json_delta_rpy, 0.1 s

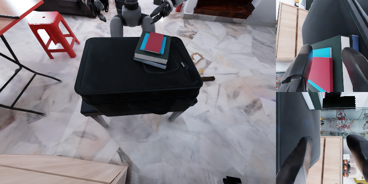R 223 -164 813, 84 52 -17, 14 9 99, 46. L 256 85 798, 44 -81 -38, -49 14 -86, 36. Camera 855 -59 1089, -51 7 -86, 11 99 1

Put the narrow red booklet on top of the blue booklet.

{"right": {"grip": 0.67}, "left": {"grip": 0.52}}
